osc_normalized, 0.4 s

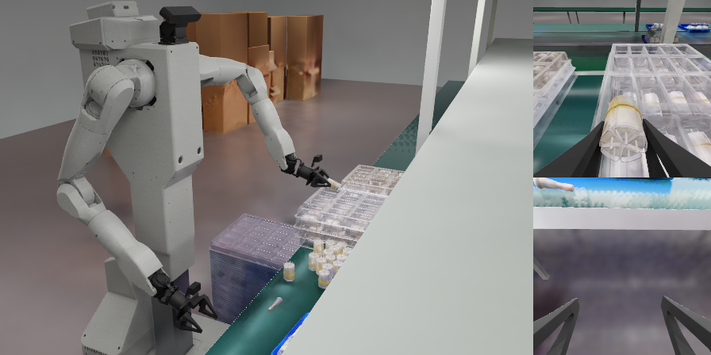R 347 -262 -53, 92 -3 -39, -3 -100 1, 90. L 488 555 181, 96 -4 -27, -4 -100 0, 39. Base. Camera 1109 -1408 955, -40 85 -34, 90 43 0

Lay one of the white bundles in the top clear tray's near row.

[0.000, 0.000, 0.000, 0.000, 0.000, 0.000, -0.98, 0.001, 0.006, -0.052, 0.003, -0.003, -0.004, 0.38, 0.000, 0.000, 0.000]
